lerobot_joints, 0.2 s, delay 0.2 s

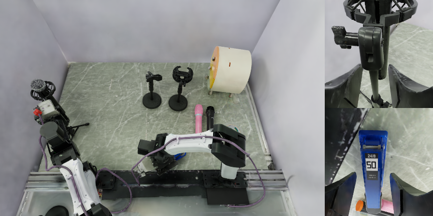R joints 76 103 64 -53 1 -45, 91 -47 34, 0 -4 -100, 86 52 -2, 54. L joints 32 28 21 6 1 1, 240 449 239, 86 51 -1, 51 -86 -1, 40. Camera -183 7 961, 52 -2 -86, -1 -100 2
{"right_j1.pos": 76.2, "right_j2.pos": 102.8, "right_j3.pos": 63.9, "right_j4.pos": -53.3, "right_j5.pos": 0.8, "right_j6.pos": -44.9, "right_grip.pos": 63, "left_j1.pos": 31.6, "left_j2.pos": 27.9, "left_j3.pos": 20.9, "left_j4.pos": 6.0, "left_j5.pos": 1.4, "left_j6.pos": 0.7, "left_grip.pos": 47}

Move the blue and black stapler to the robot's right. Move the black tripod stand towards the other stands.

{"right_j1.pos": 76.1, "right_j2.pos": 103.0, "right_j3.pos": 63.9, "right_j4.pos": -53.3, "right_j5.pos": 0.8, "right_j6.pos": -44.8, "right_grip.pos": 63, "left_j1.pos": 31.6, "left_j2.pos": 27.9, "left_j3.pos": 20.9, "left_j4.pos": 6.5, "left_j5.pos": 1.4, "left_j6.pos": 0.7, "left_grip.pos": 47}
